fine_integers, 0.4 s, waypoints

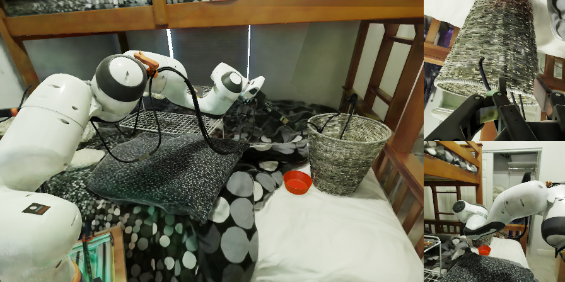R 811 288 262, 67 -43 -61, 42 89 -17, 37. Camera 233 -357 629, 32 81 -48, 92 -39 -5
81123,28784,26235,4029,22190,-4285,3722

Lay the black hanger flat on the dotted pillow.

80064,26528,26202,4602,20957,-5943,3700
